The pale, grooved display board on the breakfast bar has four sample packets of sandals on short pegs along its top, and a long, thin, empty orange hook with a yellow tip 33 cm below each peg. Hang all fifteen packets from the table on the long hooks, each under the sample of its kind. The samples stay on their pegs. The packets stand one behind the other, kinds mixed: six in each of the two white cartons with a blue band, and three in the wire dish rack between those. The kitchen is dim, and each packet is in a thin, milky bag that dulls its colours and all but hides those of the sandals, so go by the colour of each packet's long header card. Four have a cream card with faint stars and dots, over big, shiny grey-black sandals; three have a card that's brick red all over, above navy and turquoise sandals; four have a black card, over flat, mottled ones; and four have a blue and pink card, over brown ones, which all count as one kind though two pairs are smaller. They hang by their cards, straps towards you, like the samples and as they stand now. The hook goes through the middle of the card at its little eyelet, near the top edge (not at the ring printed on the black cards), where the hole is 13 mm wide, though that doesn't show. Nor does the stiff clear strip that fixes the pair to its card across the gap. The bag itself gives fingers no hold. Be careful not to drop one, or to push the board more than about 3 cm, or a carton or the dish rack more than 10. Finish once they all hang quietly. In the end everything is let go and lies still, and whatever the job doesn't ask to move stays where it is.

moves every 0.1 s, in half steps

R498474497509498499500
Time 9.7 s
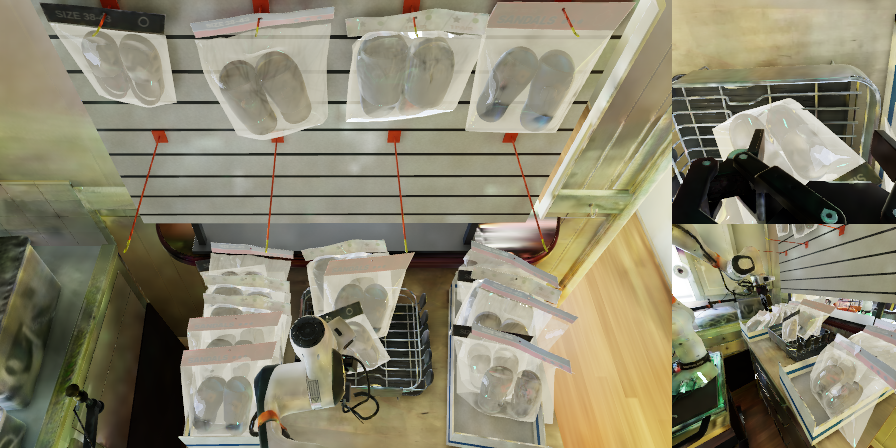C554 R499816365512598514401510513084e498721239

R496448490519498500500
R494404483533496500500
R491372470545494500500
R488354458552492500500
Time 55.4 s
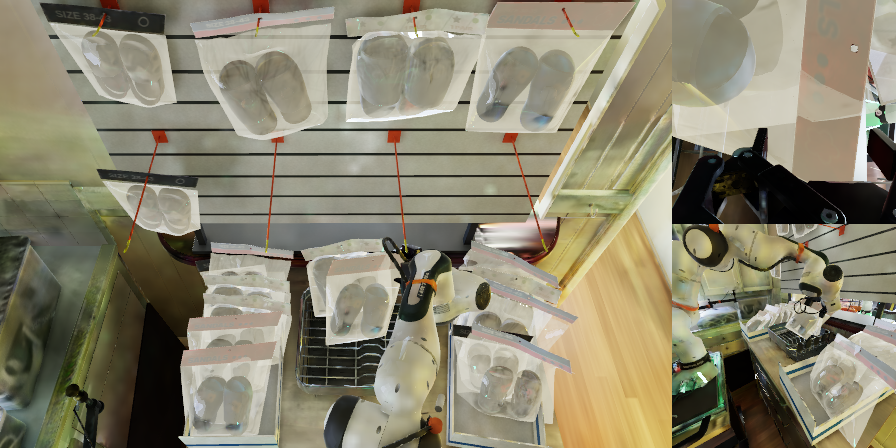C554 R546817446448559562495426567080e524743305

R499516532
R497516533
R496516531
R499514529
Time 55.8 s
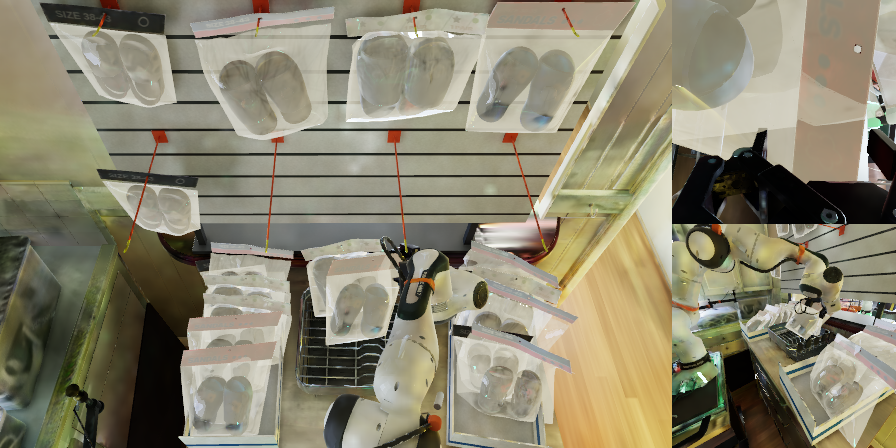C554 R545818447448559562495426567080e524744307

R501510525
R505508523
R507508522
R506508520
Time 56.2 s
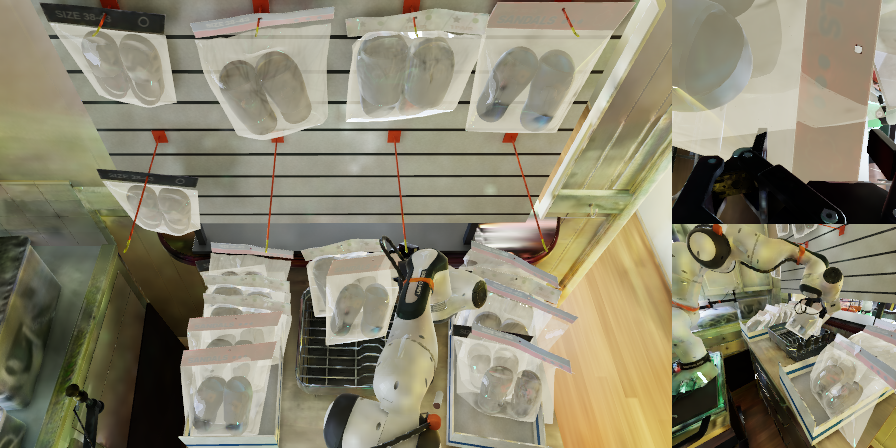C554 R545819448448559562495426567080e524744307

R506508520
R504508518
R504506514
R503504508
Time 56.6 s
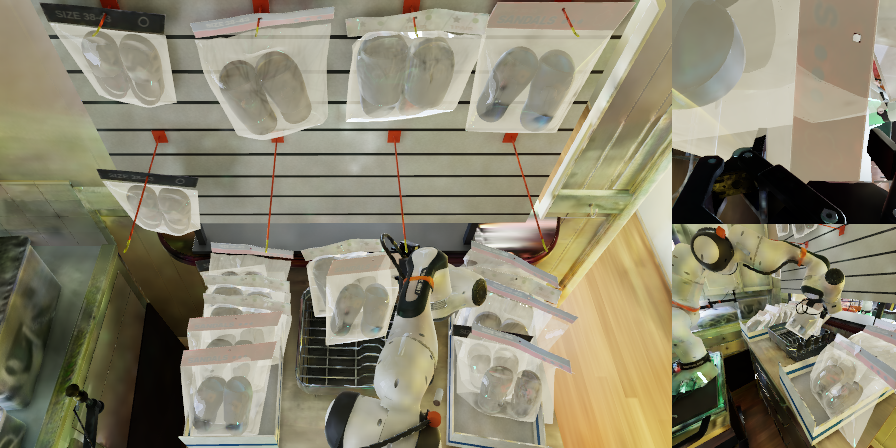C554 R545820450448559562497427568080e525746309

hold
hold
R500496496
R500498496
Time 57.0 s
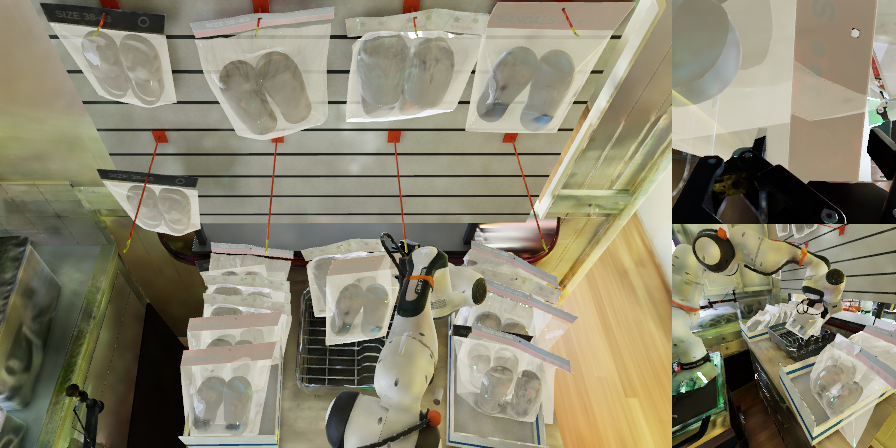C554 R546820451448559562498427568080e525747309

R499498494
R499500494
R499500494
R499500494
R499500494
R499500494
R499500494499500498460
R497498495499500498460
R497498495499500498460
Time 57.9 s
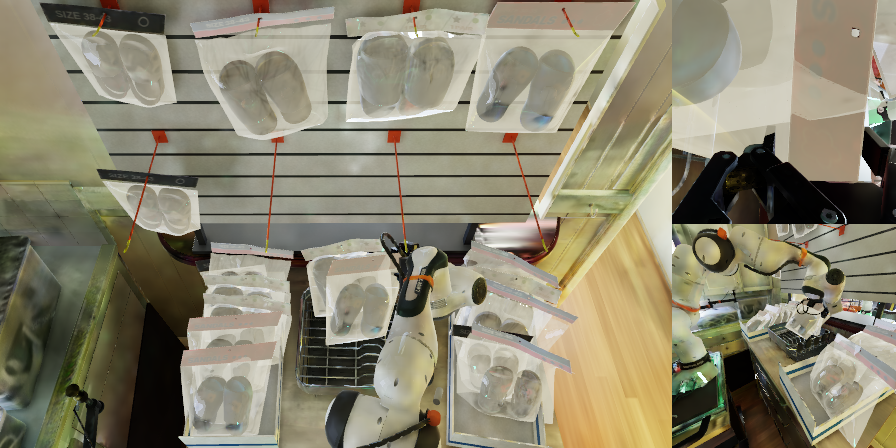C554 R545820451448559562497427568063e525747309

R499498494500500500460
R499500494500500500460
R499504494500500500460
R499502494500500500460
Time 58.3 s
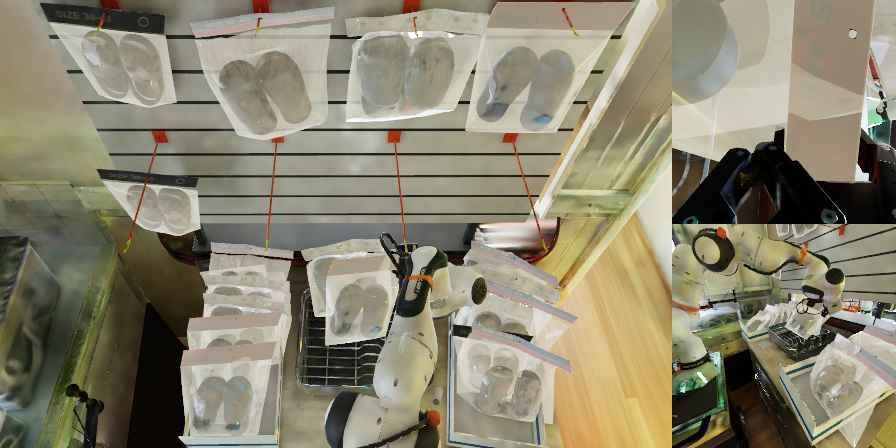C554 R545819451449559562497427568053e524747309

R500502496500500500460
R500502496
R501502497
hold
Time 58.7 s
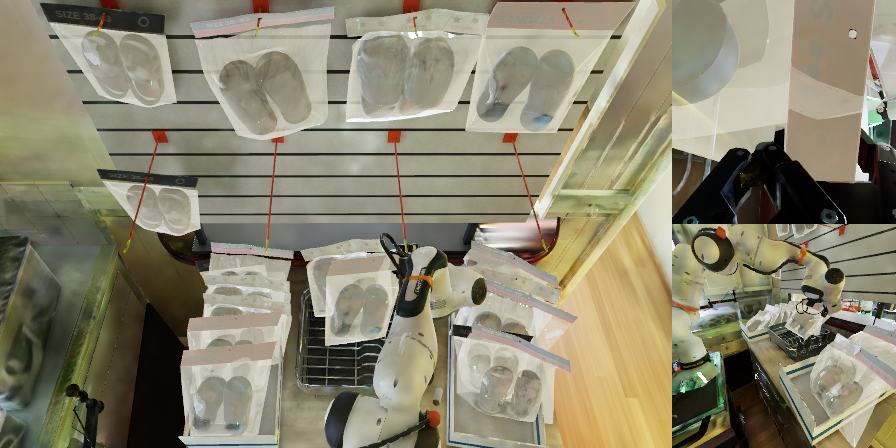C554 R545819450449559562497427568053e524746309

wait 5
R503496493
R505488490
R508468483
R511450476
R511434460509502499490
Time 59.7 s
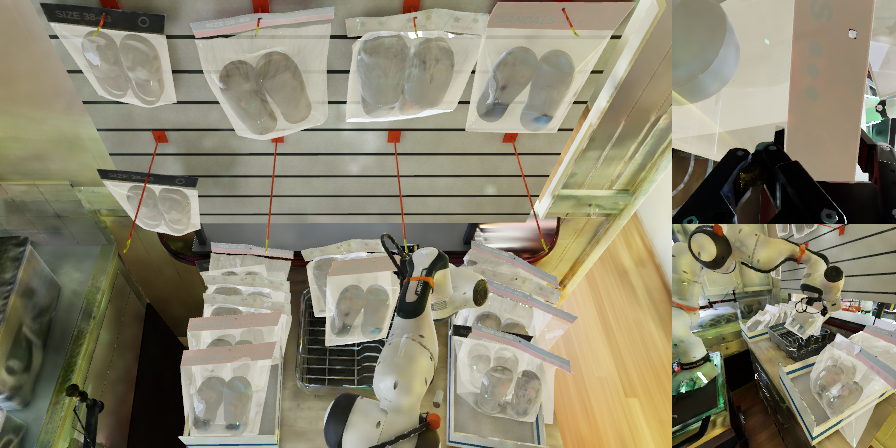C554 R546817448449559563498427568053e524744306

R507424444517506497490
R504424427528512496490
R502430416537516496490
R499444423535516495490
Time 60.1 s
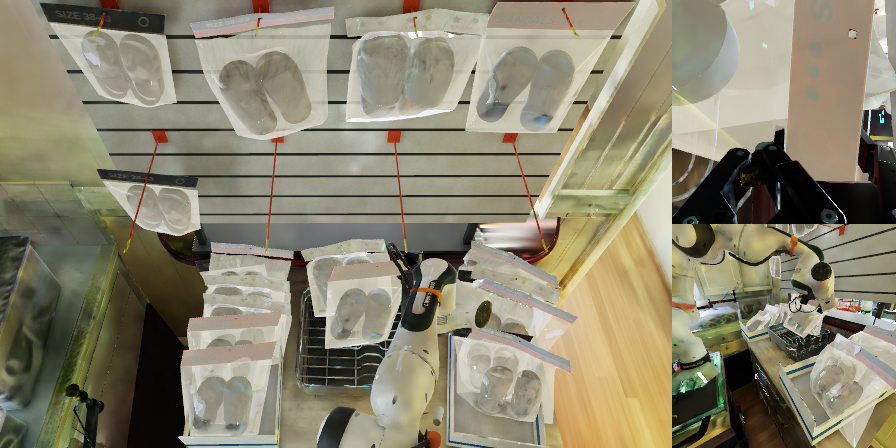C554 R548809439454552572500419558053e521735296

R497450417536516494490
R497446417538518493490
R499448430533516493490
R501444426535516492490
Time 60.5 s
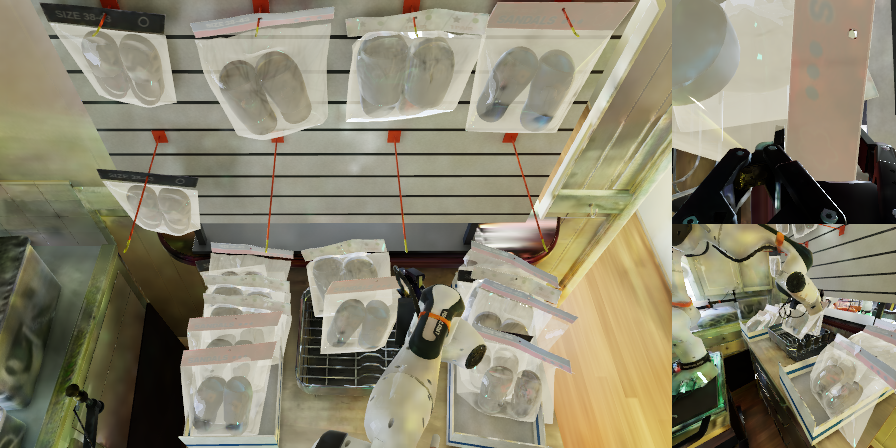C554 R547806426461540583503410544053e516727284

R503436425540518492490
R506440437535516492490
R505436433538518493490
R505428429541518493490
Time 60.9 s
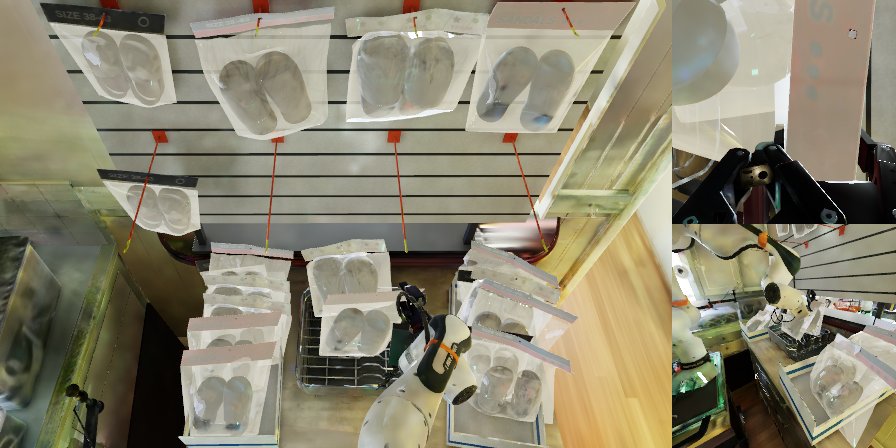C554 R548803415471528592503405530053e512723273

R503428441539514494490
R505422436538514493490
R508414434536514494490
R511412439535514495490
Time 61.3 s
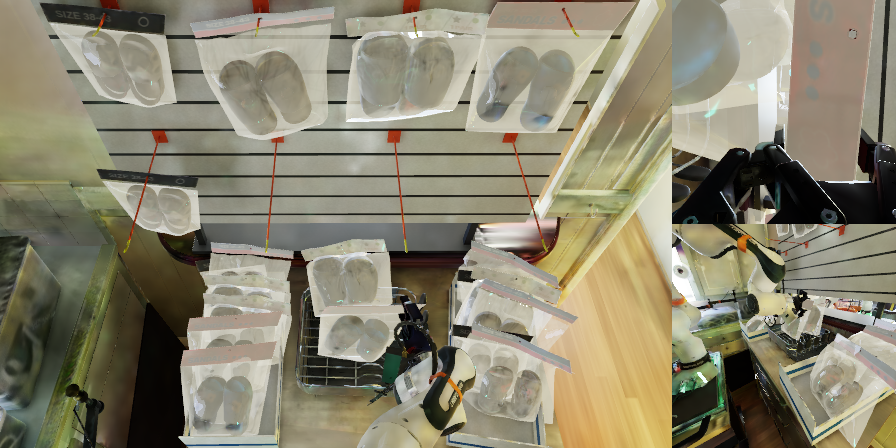C554 R547800404479516596502401517053e508721262

R512398424533516493490
R512386410532520494490
R513370395527522495490
R510356383523524495490
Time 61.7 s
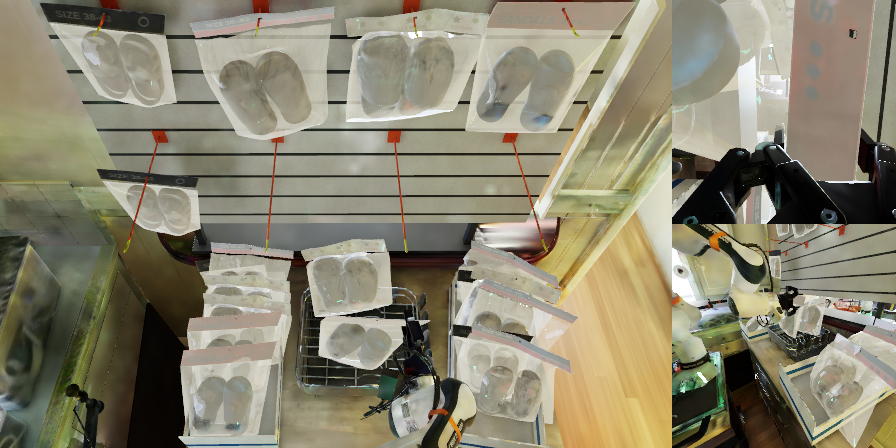C554 R548792390488507599502400508053e501720247

R509376416518518496490
R509372412514520496490
R510368407513520499490
R512350405510520501490
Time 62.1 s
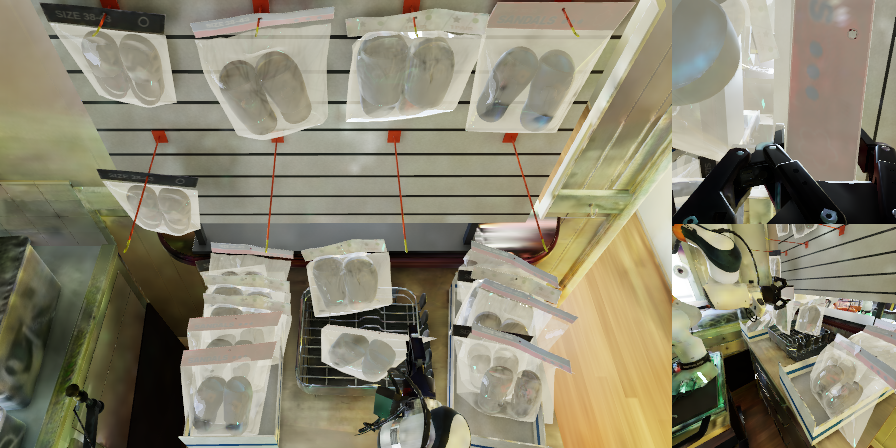C554 R549781375498505600500400505053e491725227

R507366432511514503490
R503354437512512500490
R506344456510506501490
R511328469507502500490
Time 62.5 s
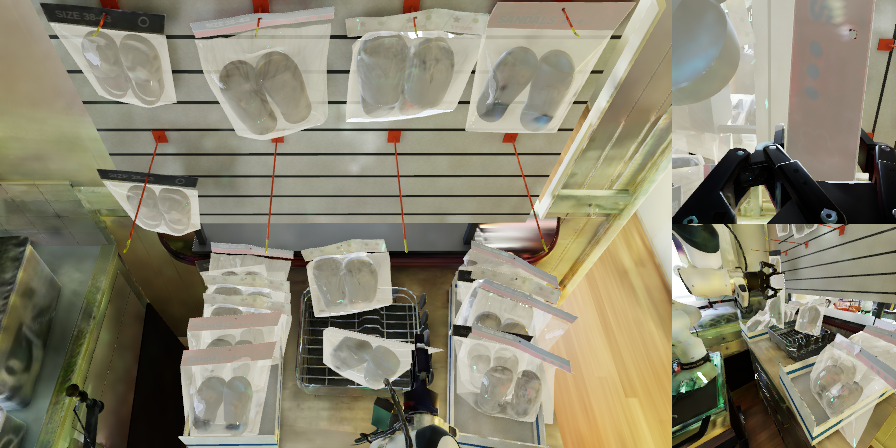C554 R550768365505504600500400504053e484733212

R510352486507498500490
R533366508508494502490
R559386522508488502490
R571402531507488503490
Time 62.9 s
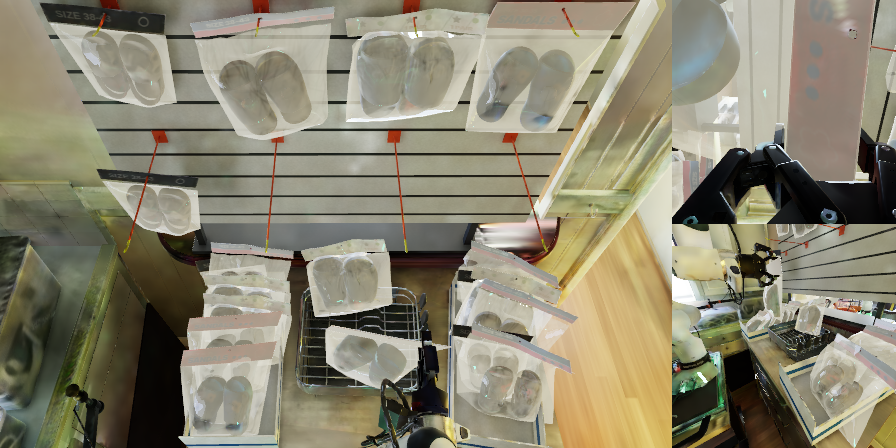C554 R552756362502503600499400503053e484736208

R587412545507484503490
R596424556505482504490
R606430561504480502490
R594438557504484502490
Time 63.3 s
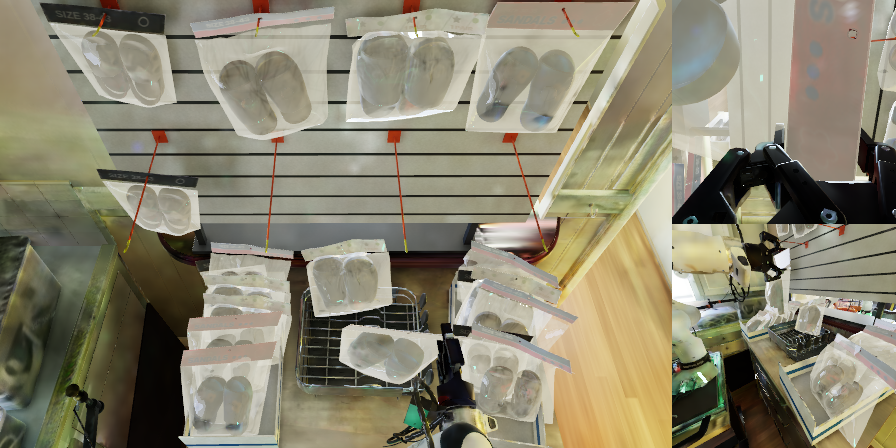C554 R562752365494501600500400501053e491731214

R598440559501484502490
R601438560501484502490
R610434559501482502490
R598440552503486501490
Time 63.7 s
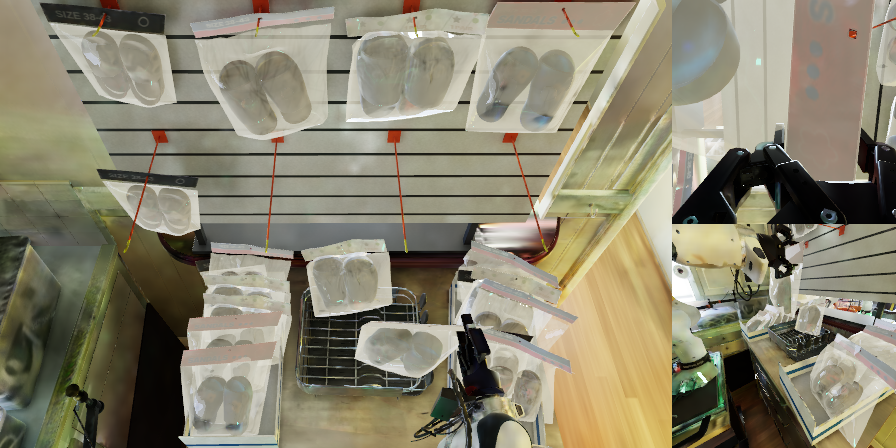C554 R573749369486500599501400500053e499725223

R601442552500488500490
R604442553501488502490
R613436552499486503490
R595442547498488501490
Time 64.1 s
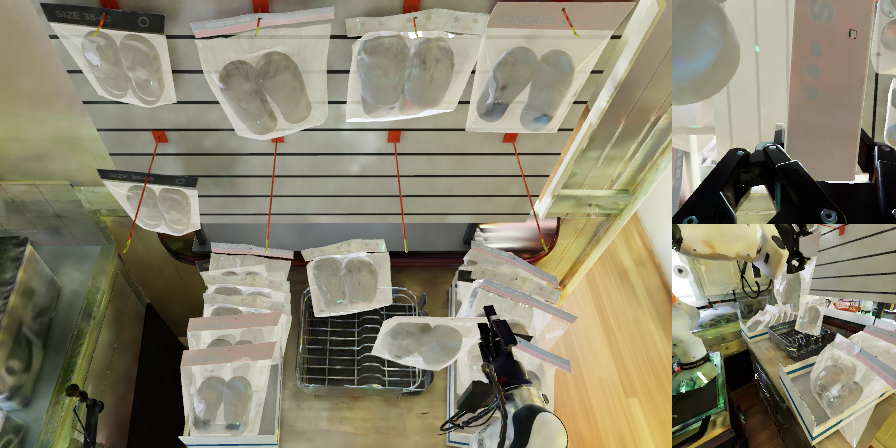C554 R584746372481498598504400499053e506722234

R600444546498490501490
R600442546498490504490
R609438545499490506490
R592444542498492504490
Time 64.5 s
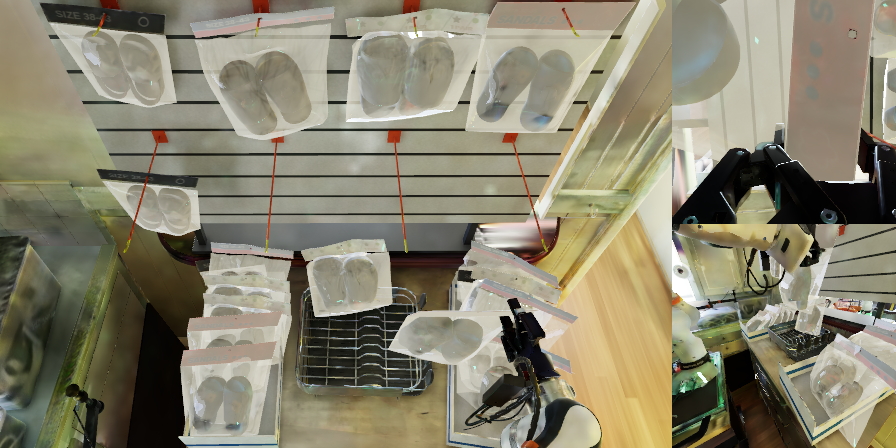C554 R596743374478497598507400499053e512721245

R593442543498494504490
R594438545497496507490
R600432543498496508490
R588438539500498507490
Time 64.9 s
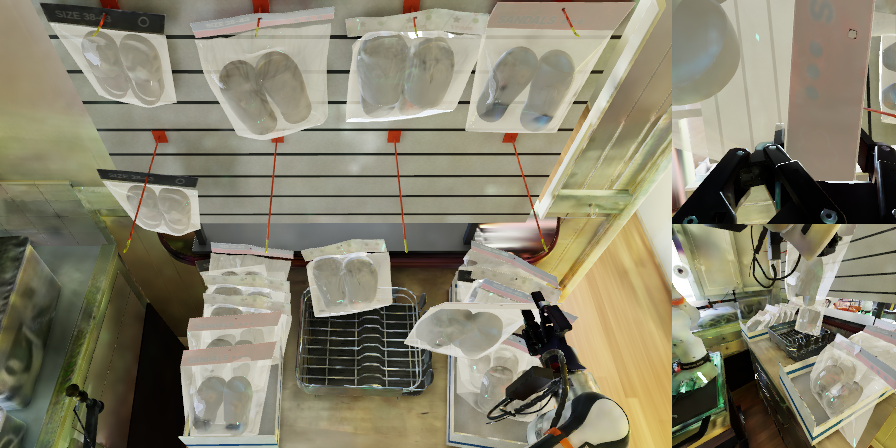C554 R607738376478497597512401499053e517721255

R581444539499496506490
R570448536499496506490
R564450535498496504490
R556452533498496504490
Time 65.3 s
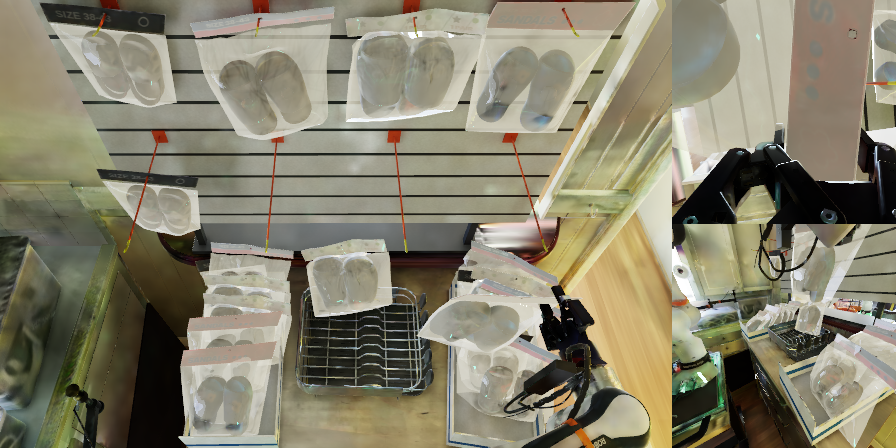C554 R616735378479496598516401499053e522723263

R548456531
R540458529
R535460530498494501490
R530462529
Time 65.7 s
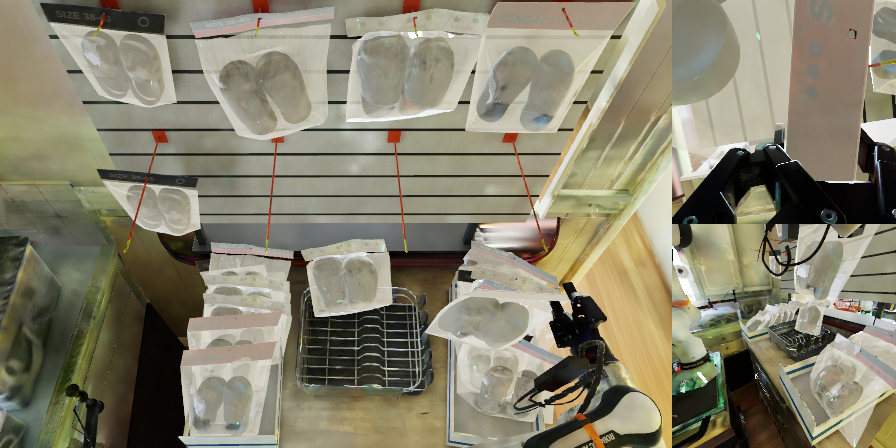C554 R621734378479496598517402499053e524724267

R528462530499496503490
R527464528
R521464527
R516466525500494500490
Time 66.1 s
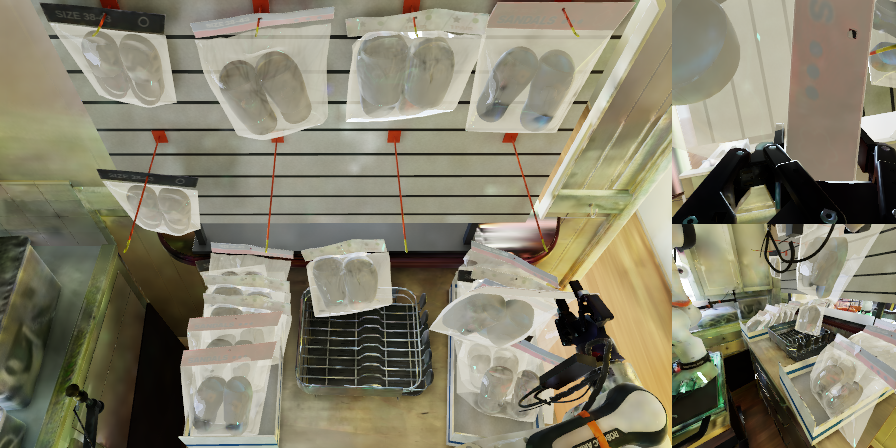C554 R624733379480495598519402499053e526725269

R510468524499494498490
R509470525499494498490
R508470524499494498490
R506470525499494498490
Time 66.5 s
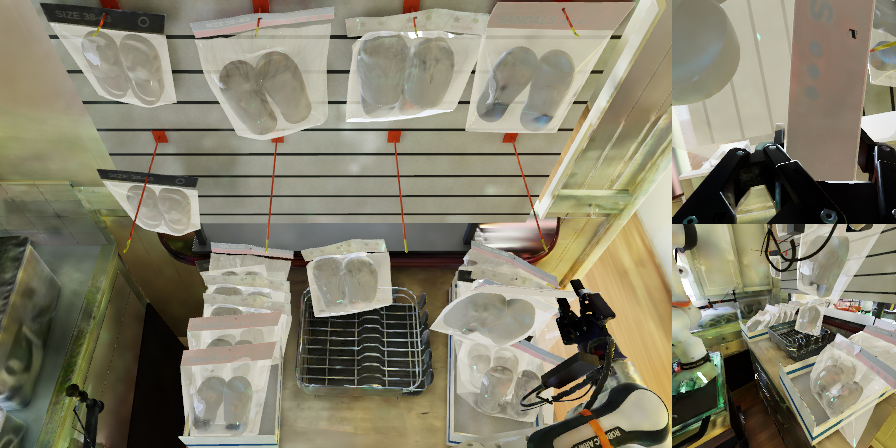C554 R624732380479495598520402500053e527725270

R507472522
R504472518
R502472511
R500476504
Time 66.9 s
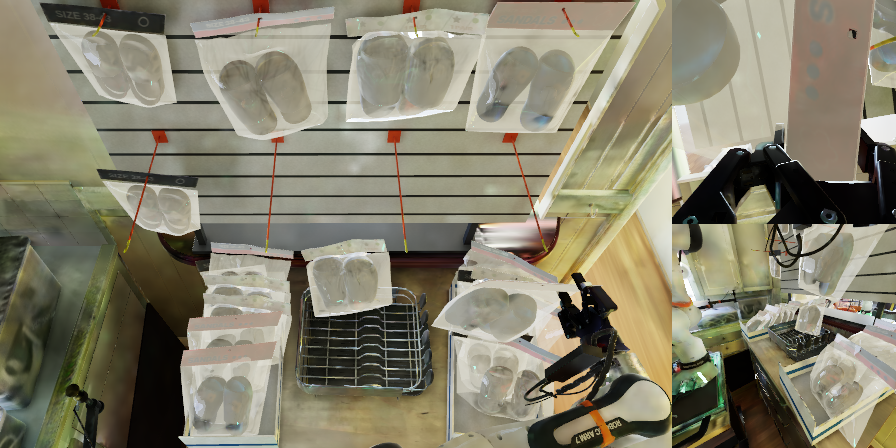C554 R625730382477496597519402501053e528727273

R499484498
R500492496
R500498496
R498502497
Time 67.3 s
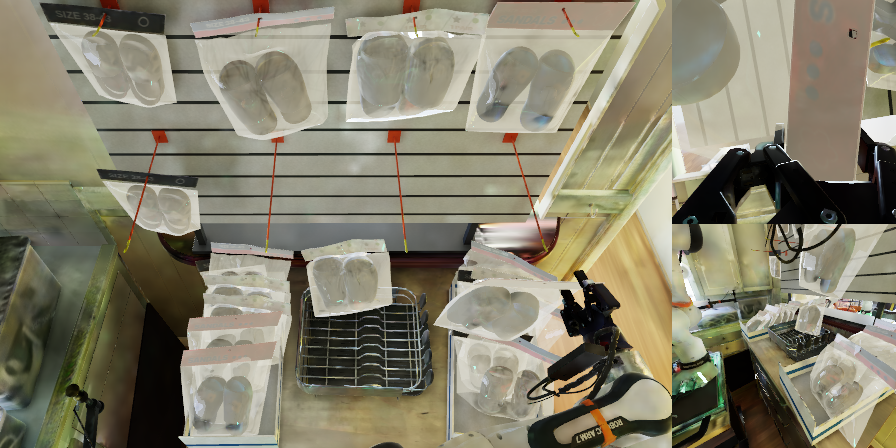C554 R625728382477496597518402500053e529727273

R497502499
R497502499
R497502499
R497502499
R497502499
R497502499
R497502499
R497502499
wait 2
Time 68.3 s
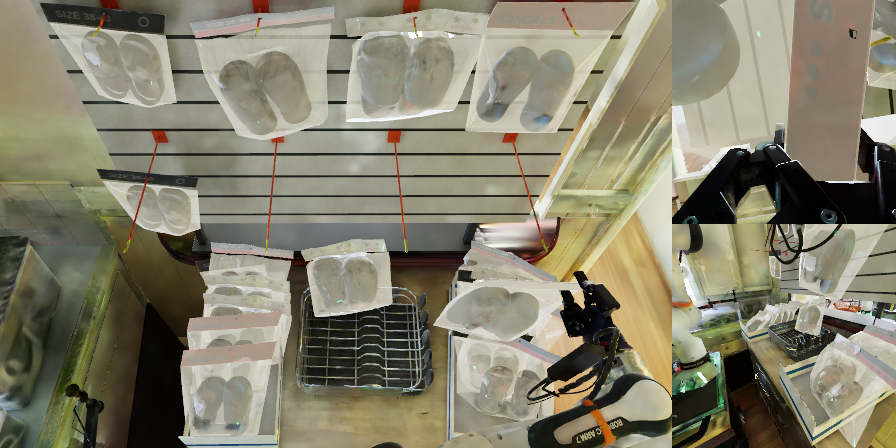C554 R625729382477496597518402501053e529727273

R497498499
R497498499
R497480511502498503490
R498464523501496506490
R500442538502494511490
R505426553500494514490
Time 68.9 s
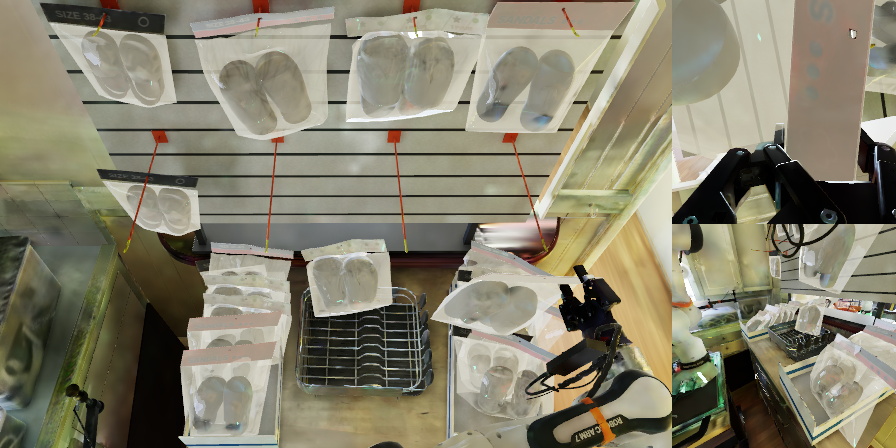C554 R624723384475493597522402498053e529727274

R510442550497496511490
R514466545495498508490
R516486537495500503490
R520494532
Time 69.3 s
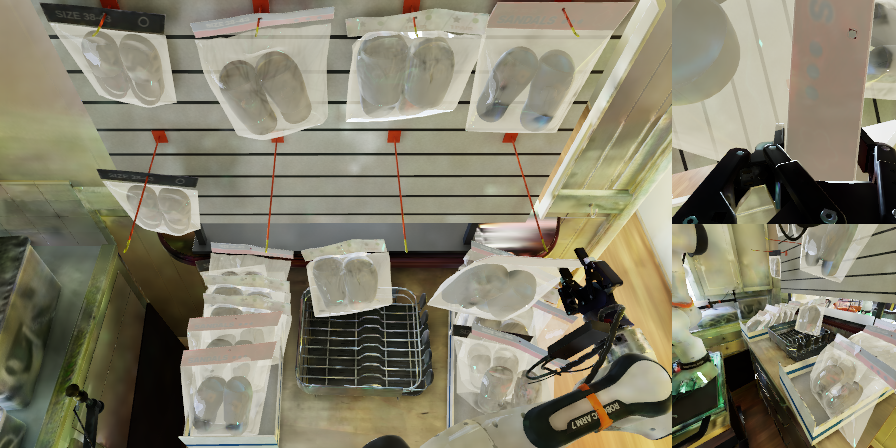C554 R623717389473492596525403499053e530728277

R519496526
R520496521
R520498516
R519498512
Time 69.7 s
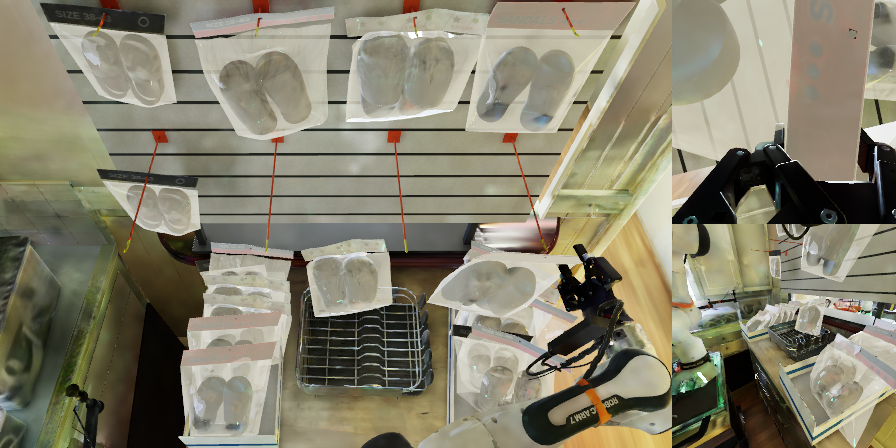C554 R623717391473492596525403499053e531729278

R519498512
R518498510
R518500510
R513500509
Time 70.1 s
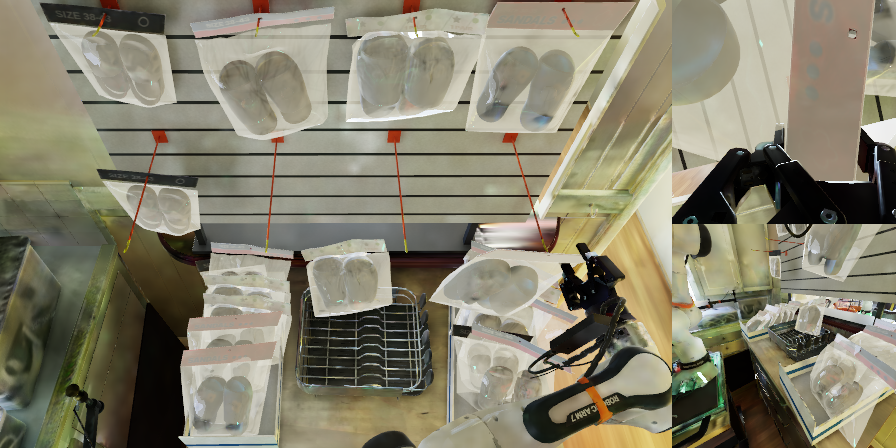C554 R624717392474493596525403500053e532730279

R509500506
R504500502
hold
hold
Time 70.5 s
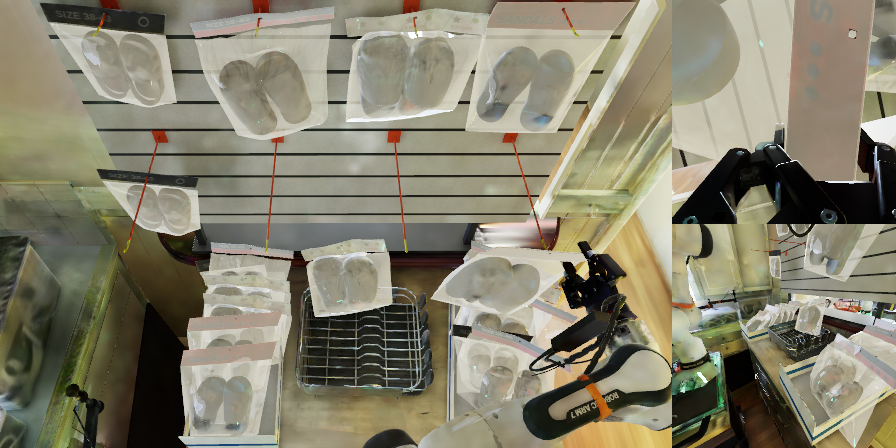C554 R625717393474494596525403500053e532730280

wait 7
R497498502
R495498508
R495496515
R494496520
R496496517
R497498518
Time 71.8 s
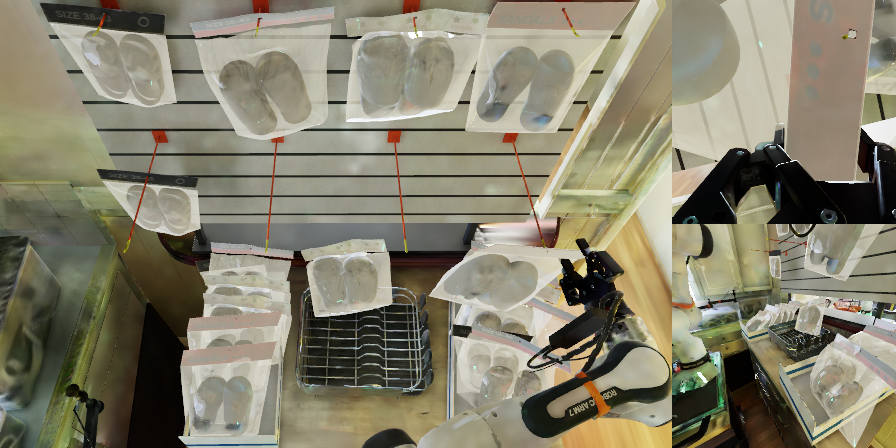C554 R624716394474493596526403500053e532730280

R499500522
R501502521
R502506522
R503510524
